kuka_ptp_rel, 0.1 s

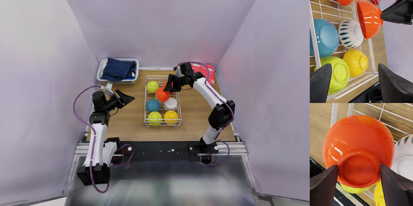R joints 22 101 94 -46 -28 24, 362 -54 215, 31 64 -70, 23 -77 -60, 52. L joints 4 45 44 -20 42 -45, 251 192 270, 74 -61 -28, -13 -54 83, 57. Camera -165 49 952, 49 -1 -87, -1 -100 1

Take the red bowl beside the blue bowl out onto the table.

R: PTP_REL {A1 -1.01, A2 -2.30, A3 -4.76, A4 5.01, A5 -2.55, A6 3.83}
R: GRIP(10.8)
L: PTP_REL {A1 -0.81, A2 3.00, A3 0.53, A4 2.17, A5 2.22, A6 -2.45}
L: GRIP(55.7)
